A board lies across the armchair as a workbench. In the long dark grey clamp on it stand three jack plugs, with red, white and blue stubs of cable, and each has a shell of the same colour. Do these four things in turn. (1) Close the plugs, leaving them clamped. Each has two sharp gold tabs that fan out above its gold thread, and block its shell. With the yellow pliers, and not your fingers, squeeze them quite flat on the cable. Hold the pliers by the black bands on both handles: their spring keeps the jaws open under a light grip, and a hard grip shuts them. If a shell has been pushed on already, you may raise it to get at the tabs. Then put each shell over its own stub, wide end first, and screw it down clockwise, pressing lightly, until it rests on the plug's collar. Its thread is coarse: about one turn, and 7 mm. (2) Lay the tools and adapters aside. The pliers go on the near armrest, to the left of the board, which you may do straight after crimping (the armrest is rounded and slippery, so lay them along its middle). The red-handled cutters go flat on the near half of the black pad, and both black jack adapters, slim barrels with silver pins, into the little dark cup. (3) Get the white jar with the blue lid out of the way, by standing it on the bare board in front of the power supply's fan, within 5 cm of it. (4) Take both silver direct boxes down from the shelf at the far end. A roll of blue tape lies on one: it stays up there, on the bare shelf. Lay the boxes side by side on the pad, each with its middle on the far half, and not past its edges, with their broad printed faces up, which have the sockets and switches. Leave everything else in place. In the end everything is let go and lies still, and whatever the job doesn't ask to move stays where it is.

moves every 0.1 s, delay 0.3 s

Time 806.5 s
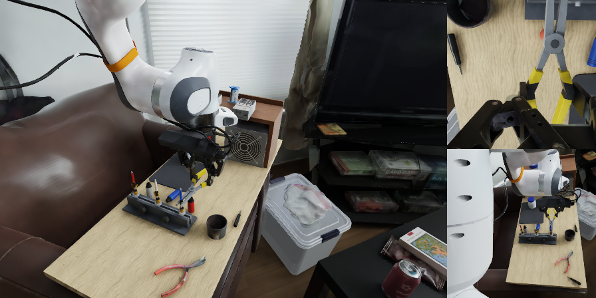C531 R489616391501600501409500541053e443471319

R499502499
hold
hold
hold
hold
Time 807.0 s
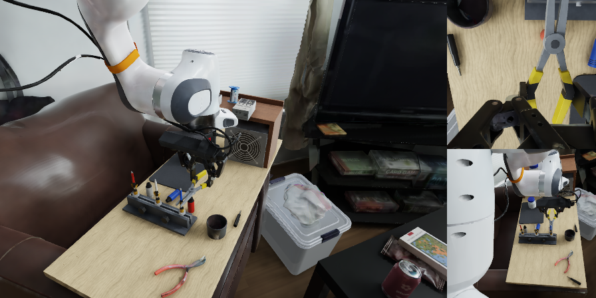C531 R490617391500600500409500541053e443471319

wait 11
R499499500500500500517
R499499500500500500517
R499499500500500500517
R500498502501499499512
R501497503
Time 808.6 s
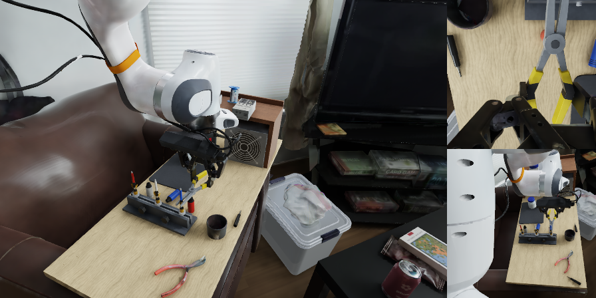C531 R489617390500600499409500542058e443472319

R501497503
R502497503
R502498503
R502498502
R502499501
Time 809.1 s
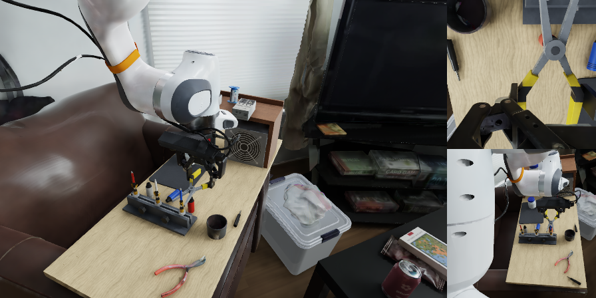C531 R489617390499600499409500542070e443472319

hold
hold
R502501514
R502501529
R502501534
